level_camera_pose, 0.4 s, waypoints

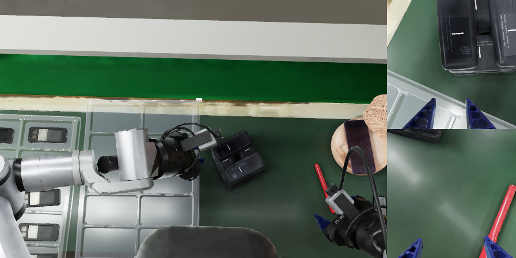R 323 994 36, -37 85 39, 73 0 69, 57. L 17 1018 174, 52 83 21, 38 0 -92, 31. Camera 1125, 0 97 23, 100 0 0
R581748259463585539573500569057 L504754294552583521538500408031

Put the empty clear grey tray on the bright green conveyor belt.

L493755290555581519532500405030
